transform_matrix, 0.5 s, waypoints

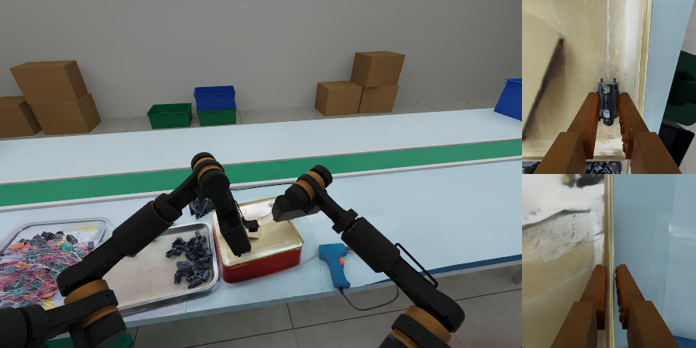R 632 -81 86, 47 14 -87, 30 -95 1, 6. L 506 55 99, 8 -24 -97, -95 -31 -1, 12. Base. Camera 55 0 628, 83 2 -55, 2 -100 0
right matrix: 0.828 0.303 0.472 0.632 0.267 -0.953 0.144 -0.081 0.493 0.007 -0.870 0.086; gripper: 0.006
left matrix: 0.296 -0.951 0.085 0.506 -0.920 -0.308 -0.242 0.055 0.256 -0.006 -0.967 0.099; gripper: 0.012
base: 0.000 0.000 0.000

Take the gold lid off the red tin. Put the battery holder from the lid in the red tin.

right matrix: 0.865 0.105 0.490 0.632 0.092 -0.995 0.049 -0.113 0.493 0.002 -0.870 0.151; gripper: 0.000
left matrix: 0.289 -0.954 0.084 0.518 -0.919 -0.301 -0.254 0.100 0.268 -0.004 -0.963 0.178; gripper: 0.000
